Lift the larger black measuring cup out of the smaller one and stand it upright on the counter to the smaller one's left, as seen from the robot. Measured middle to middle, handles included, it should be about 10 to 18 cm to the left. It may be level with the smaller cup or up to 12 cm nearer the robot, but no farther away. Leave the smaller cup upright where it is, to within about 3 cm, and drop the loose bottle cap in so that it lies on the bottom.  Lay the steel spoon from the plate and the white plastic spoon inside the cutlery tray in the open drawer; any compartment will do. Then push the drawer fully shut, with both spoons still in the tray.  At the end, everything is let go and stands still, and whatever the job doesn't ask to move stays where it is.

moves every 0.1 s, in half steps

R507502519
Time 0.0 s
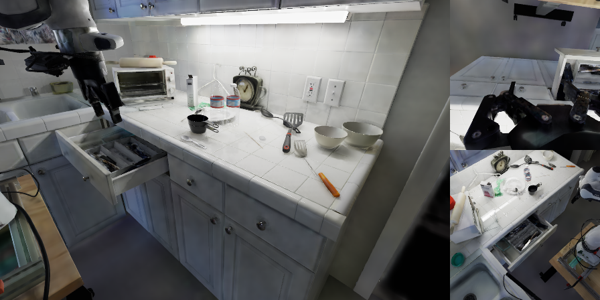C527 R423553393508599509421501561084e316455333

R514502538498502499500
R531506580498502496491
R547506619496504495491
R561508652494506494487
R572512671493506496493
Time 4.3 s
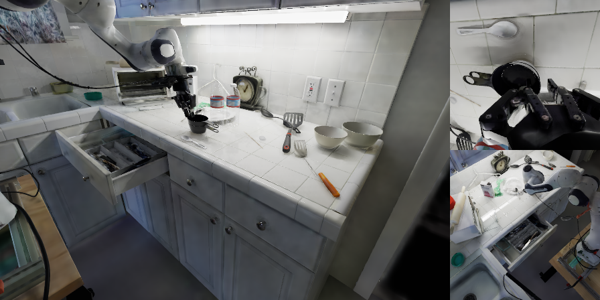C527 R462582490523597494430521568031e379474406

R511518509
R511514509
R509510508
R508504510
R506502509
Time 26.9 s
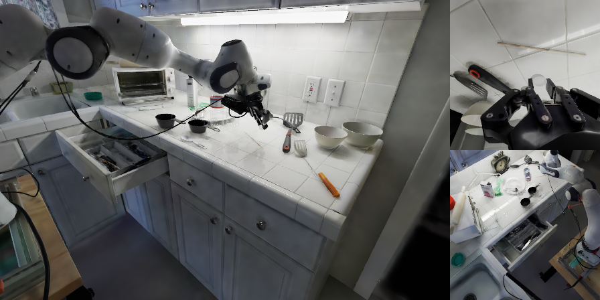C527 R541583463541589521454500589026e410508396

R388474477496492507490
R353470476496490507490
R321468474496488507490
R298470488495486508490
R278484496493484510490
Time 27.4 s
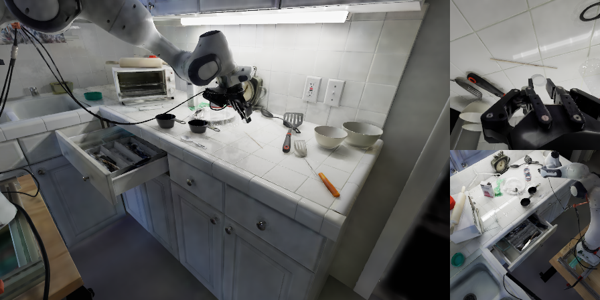C527 R521577464540589523450500586026e399485394

R278498518493486510490
R293496539496488507490
R314494562497488505490
R333494577498490503490
R361502574498492503490
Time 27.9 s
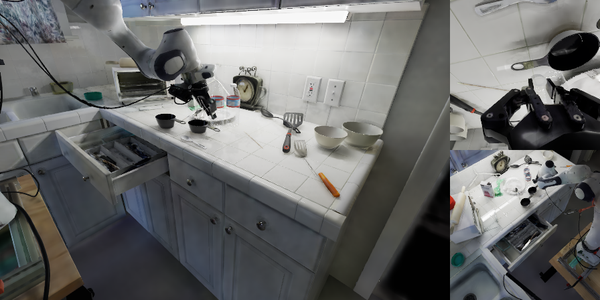C527 R486577477534591524442500582026e384470395

R385510566499494502490
R429534542
R464554522
R491562506
R508564503
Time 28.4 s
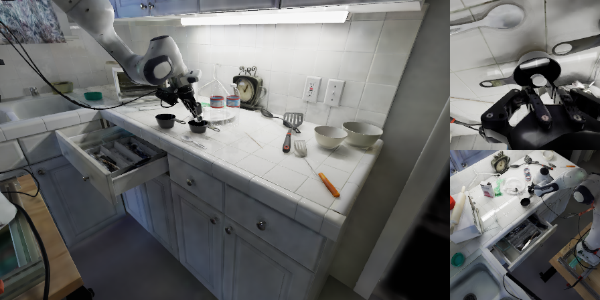C527 R473584485532591525440499580026e380469399

R513558506
R513548509
R511530512
R511516512
R511506512
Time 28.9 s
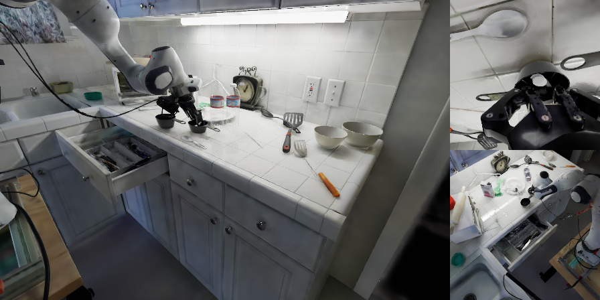C527 R473592484532591525440499580026e382472401

R513500513
R513500513498500499514
R511500512498500499513
R511502512498500499513
R507504507498500499507
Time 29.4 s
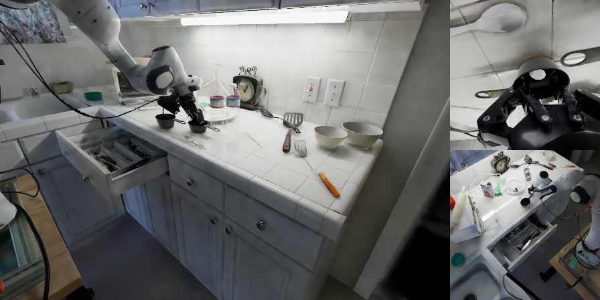C527 R474591485533591525440500580038e382473401

R505506503
R502504501
hold
hold
R498498496
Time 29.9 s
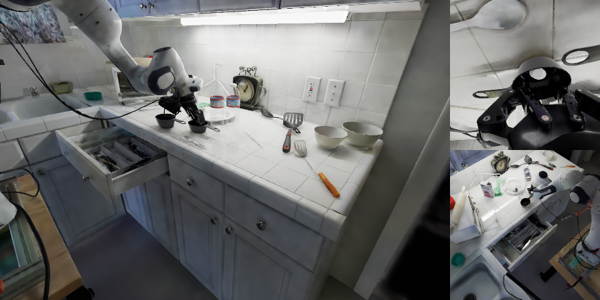C527 R474592486533591524440500580038e383474402

R498498496
R497498498
hold
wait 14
R496482495
R493464493
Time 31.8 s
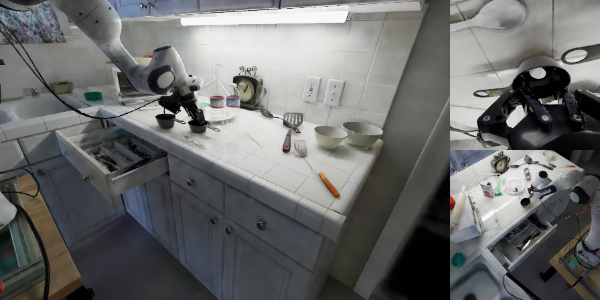C527 R474591486533591524440500580038e382473402

R488428482
R484400473
R485410464493480500500
R488430456488460500500
R494462451482438498500
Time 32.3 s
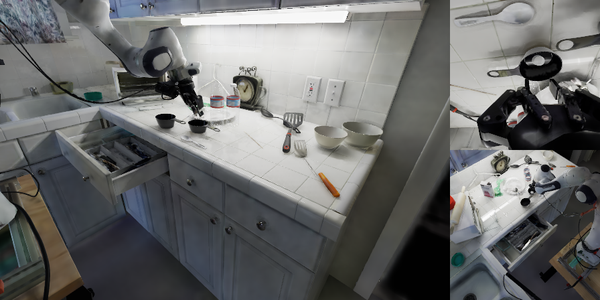C527 R473576482532592523433504574038e378466395

R498486451481426497500
R502500453479420499500
R501506458479416499500
R502504461481416500495
R504502464481416500495
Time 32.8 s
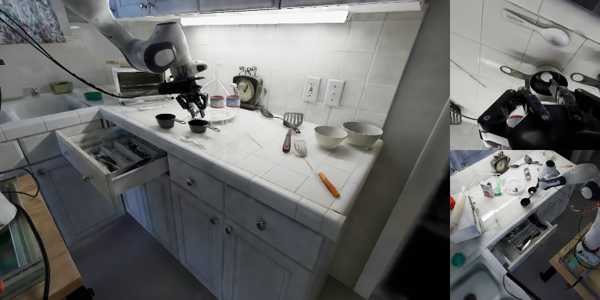C527 R474576471522595520406515531035e381464388

R507498467482416498495
R511496469482414498500
R514496471482414498500
R517496470482414498500
R519500472481414497500
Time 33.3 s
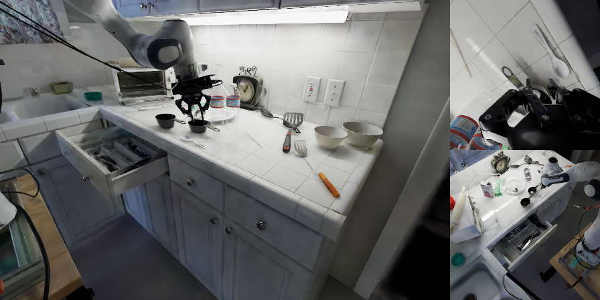C527 R475577461514598515404517477033e383463384

R520502473481414497500
R519508479481414497495
R520512484482414498495
R515536481486432503500
R513558477487450508500
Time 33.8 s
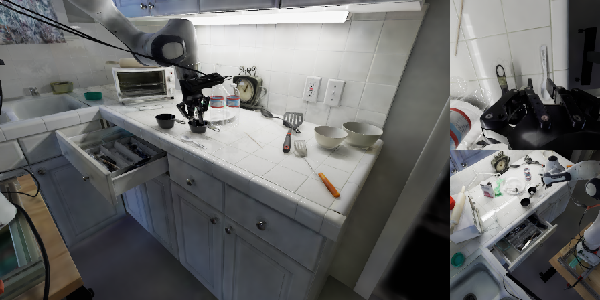C527 R475579453510599505426510433028e384464382

R507570486492468512500
R507572497497482512500
R510550511502488508500
R514528519504492505500
R517512521506494502500
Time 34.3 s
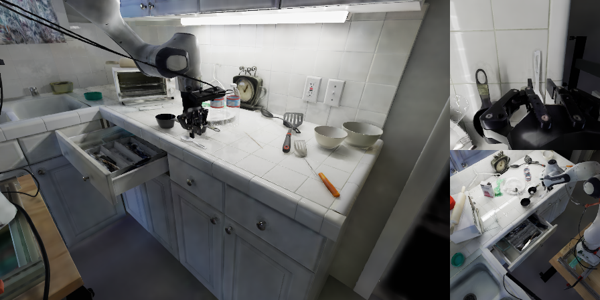C527 R473588449504600500432503427028e388467383

R519502522506496502500
R517502521506496502500
R517504521506496502500
R514506519504496501500
R510508514
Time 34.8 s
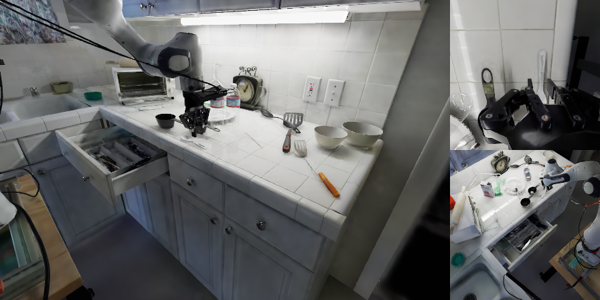C527 R475588451504600502433504426028e389468383

R505506508
R502502504
hold
hold
R498496499
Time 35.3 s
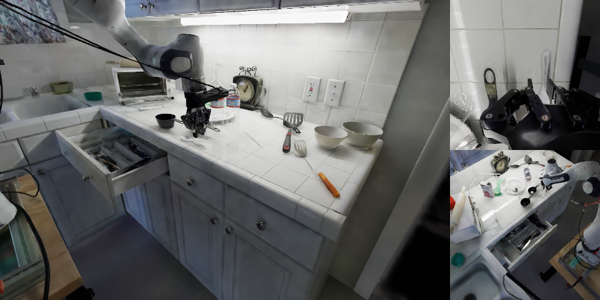C527 R476589452504600502434504425028e391469383

R497498498
R497498498
R497498498
R497498498
R497498498
R497498498
R493510493499500502500
R488520490
R488522490
R487528487498500503500
R490528489
R493528488498500503500
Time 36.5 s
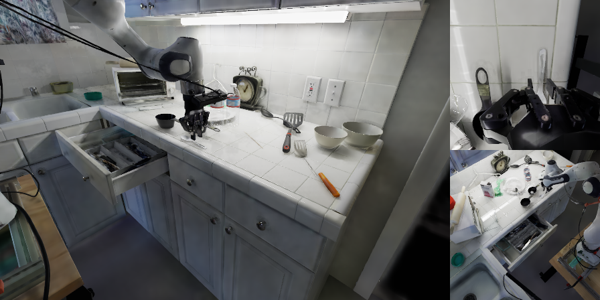C527 R473591451502600501434502425028e391469383

R495528490
R497524491
R497524491
R498524492499500502500
R498522492
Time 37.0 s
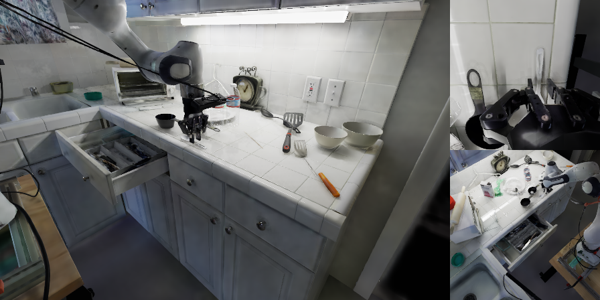C527 R472594450500600500434500425028e392470383

R502520494
R502516494
R503512495
R505510496
R505510496
R505510496
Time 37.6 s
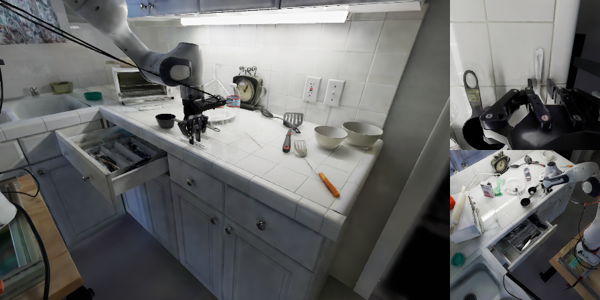C527 R472595449500600500434500425028e392471383

R505510496
R504508498
R503504499
hold
hold
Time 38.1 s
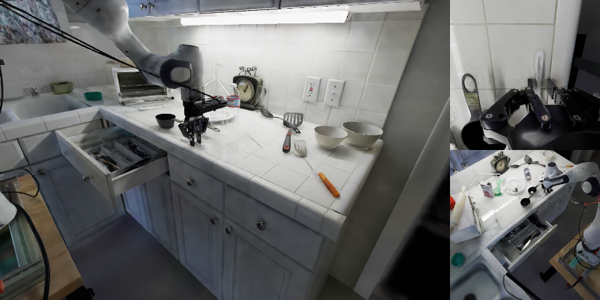C527 R472597449500600500434500425028e393471383

hold
hold
R497498501498500499472
R497498501498500499472
R497498501498500499475
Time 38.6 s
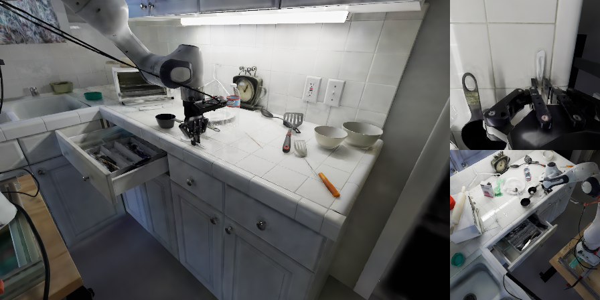C527 R472597449500600500434500425015e392471383

R498498499500500500484
R499498497500500500484
R499498497500500500484
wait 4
R498486499
R498474499
R498448499
R496428499
R492422497
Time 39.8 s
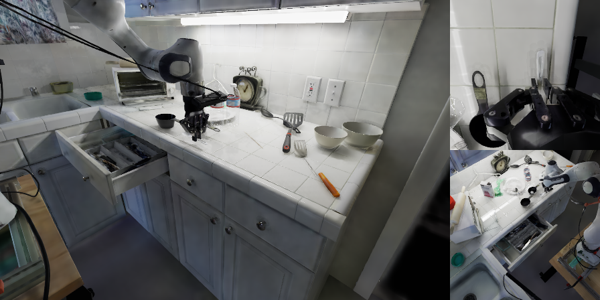C527 R474592449502600500434502425015e391469383

R488424500
R486448503500500507490
R484472506500500507490
R486490507502500508490
R486498510502500508490
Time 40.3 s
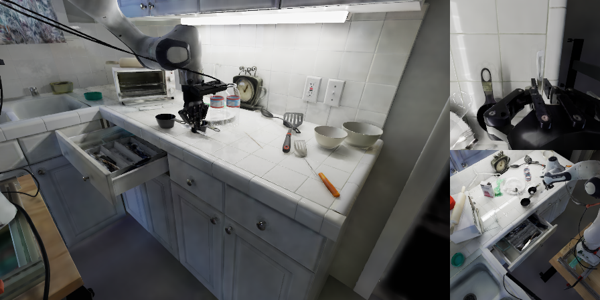C527 R474583448504600499434502425015e387465382

R486500510502500508490
R486500510502500508490
R492498509503500507490
R497498508
R504498505
